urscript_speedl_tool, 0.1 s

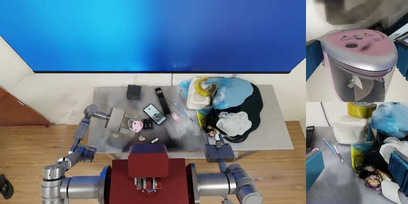R 371 1123 323, -2 38 92, 100 0 3, 74. L -138 1255 444, 81 58 -5, 31 -35 88, 73. Camera 1311, 1 90 44, 100 -1 0

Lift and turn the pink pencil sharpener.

speedl(in_tool([0.000, 0.000, 0.000, 0.00, 0.00, 0.00]), a=5) # right
rq_move(0) # right
speedl(in_tool([0.015, -0.100, -0.025, -0.26, -0.31, -0.60]), a=5) # left
rq_move(142) # left
